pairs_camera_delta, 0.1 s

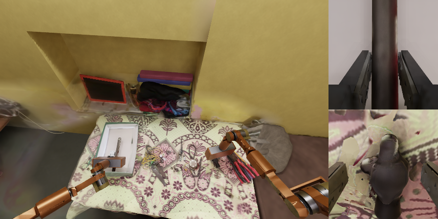R 321 308 987, 0 62 78, 97 -19 15, 53. L -302 304 970, 0 15 99, 100 0 0, 17. Base. Camera 995, 0 -62 -78

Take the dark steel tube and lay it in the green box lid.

R: position x=+0 y=+5 z=+6 grip=-1 | L: position x=+0 y=+8 z=+9 grip=-17 | base forward=+0 left=+0 turn_left=+0.0
